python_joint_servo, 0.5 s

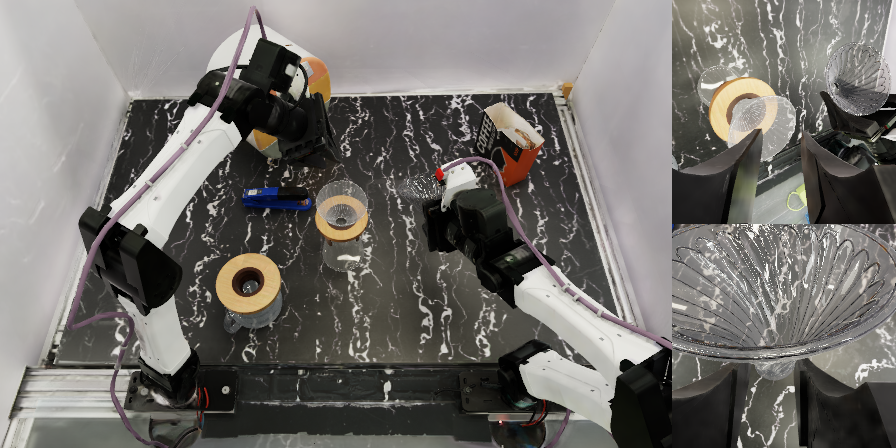R joints 28 57 31 -4 4 3, 284 -169 143, 80 33 -50, 38 -93 0, 35. L joints -30 104 112 -62 16 -39, 337 28 277, 37 -52 -77, -5 -84 54, 29. Camera -210 -15 952, 52 4 -85, 1 -100 -4
right.servo_j([0.482, 0.994, 0.544, -0.077, 0.076, 0.057])
right.gripper.move(0.035)
left.servo_j([-0.529, 1.807, 1.954, -1.080, 0.273, -0.683])
left.gripper.move(0.029)

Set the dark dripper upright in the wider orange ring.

right.servo_j([0.469, 1.043, 0.476, 0.371, -0.069, -0.075])
right.gripper.move(0.000)
left.servo_j([-0.623, 2.016, 2.260, -1.127, 0.266, -0.861])
left.gripper.move(0.028)
